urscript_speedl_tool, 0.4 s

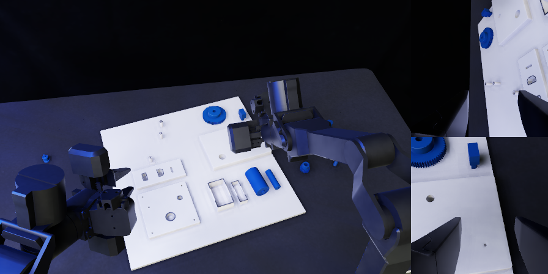R 125 650 576, -15 70 69, 98 0 22, 36. L -143 549 371, 46 39 80, 7 88 -47, 33. Camera 734, -1 76 65, 100 1 0

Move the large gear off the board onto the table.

speedl(in_tool([0.143, -0.145, 0.152, 0.20, 0.00, -0.19]), a=5) # right
rq_move(149) # right
speedl(in_tool([0.000, 0.000, 0.000, 0.00, 0.00, 0.00]), a=5) # left
rq_move(155) # left
